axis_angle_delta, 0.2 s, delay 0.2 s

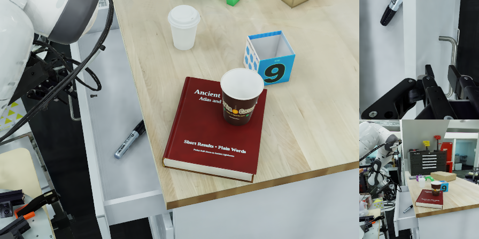R 273 426 -72, 53 -17 -83, -82 15 -55, 27. Camera 200 -456 871, 26 57 -78, 91 -41 0

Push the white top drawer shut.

position: 10.8 -1.2 -0.8; rotation: 0.05 -0.98 0.18 10.7; gripper: 2.6
